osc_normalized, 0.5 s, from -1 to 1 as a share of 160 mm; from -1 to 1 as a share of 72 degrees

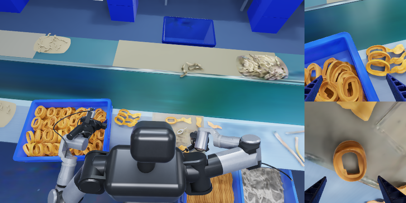R 234 -382 48, 12 -19 -98, 86 50 1, 86. L 346 324 218, 79 -20 -58, -28 -96 -5, 103. Camera -83 -14 1275, 47 -1 -88, 1 -100 2

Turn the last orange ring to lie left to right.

[-0.005, 0.000, -0.166, 0.008, 0.003, 0.008, 0.10, 0.000, 0.000, 0.000, 0.000, 0.000, 0.000, -1.00]
